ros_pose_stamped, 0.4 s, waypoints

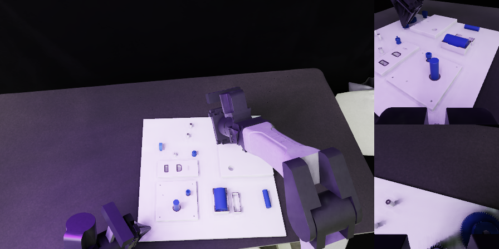R 500 -147 26, 65 14 -75, 20 -98 -1, 17. L 248 89 16, 46 -81 -38, -87 -49 -2, 0. Camera 14 7 814, 57 -6 -82, -11 -99 0
right_pose: {position: {x: 0.5003, y: -0.1467, z: 0.0265}, orientation: {x: -0.930, y: -0.092, z: -0.353, w: 0.042}}
right_gripper: {position: 0.0175}
left_pose: {position: {x: 0.2477, y: 0.0892, z: 0.0165}, orientation: {x: 0.712, y: -0.425, z: 0.486, w: 0.276}}
left_gripper: {position: 0.0000}

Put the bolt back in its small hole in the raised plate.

right_pose: {position: {x: 0.5002, y: -0.1493, z: 0.0203}, orientation: {x: -0.931, y: -0.090, z: -0.352, w: 0.043}}
right_gripper: {position: 0.0049}
left_pose: {position: {x: 0.2419, y: 0.0918, z: 0.0085}, orientation: {x: 0.723, y: -0.422, z: 0.474, w: 0.273}}
